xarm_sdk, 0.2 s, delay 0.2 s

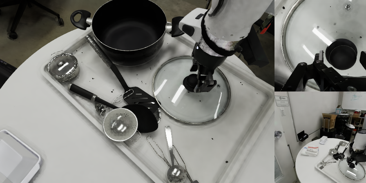R 493 68 59, 0 -1 -100, 65 76 -1, 67. Camera 809 165 536, -30 -34 -89, -74 67 -1
arm.set_servo_cartesian([493.4, 68.0, 58.8, -179.4, 0.3, 139.7])
arm.set_gripper_position(649)

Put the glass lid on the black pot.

arm.set_servo_cartesian([496.2, 67.4, 55.8, -179.8, 0.3, 139.9])
arm.set_gripper_position(657)
